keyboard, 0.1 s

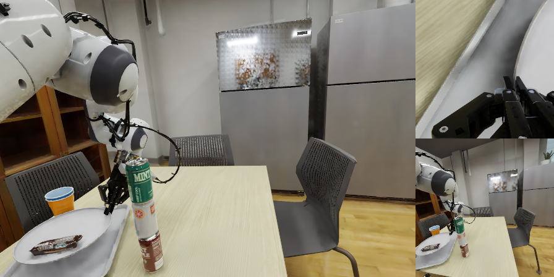R -391 410 705, -35 85 -40, -55 -53 -64, 7. Camera 485, -2 24 97, 100 8 0

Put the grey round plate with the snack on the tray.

> a1 f7 x7
